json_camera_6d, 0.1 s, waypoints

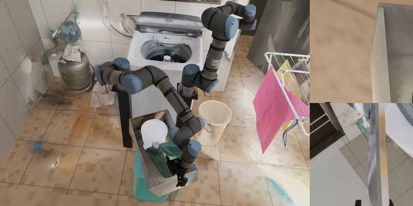R 423 -617 1808, -94 -16 31, -11 98 17, 29. L 112 452 1396, -30 74 60, -37 -67 64, 87. Camera 2103, 4 -69 -73
{"right": {"position": [0.423, -0.617, 1.808], "rotation": [0.329, -0.127, 0.936, -0.111, 0.979, 0.172], "gripper": 0.029}, "left": {"position": [0.112, 0.452, 1.396], "rotation": [-0.881, 0.031, -0.471, -0.368, -0.671, 0.644], "gripper": 0.087}}

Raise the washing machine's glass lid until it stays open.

{"right": {"position": [0.428, -0.672, 1.814], "rotation": [0.353, -0.014, 0.936, -0.124, 0.990, 0.062], "gripper": 0.028}, "left": {"position": [0.112, 0.452, 1.396], "rotation": [-0.882, 0.029, -0.471, -0.366, -0.672, 0.644], "gripper": 0.087}}
